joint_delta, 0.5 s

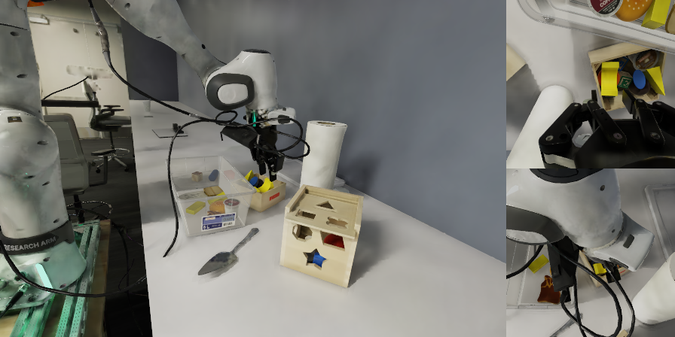R joints 21 0 -25 -133 13 146 -22, 566 -19 110, 24 12 -96, -17 98 8, 46. Camera 205 -629 374, 43 84 -33, 90 -44 5

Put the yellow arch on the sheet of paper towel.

R507504496508522497478501
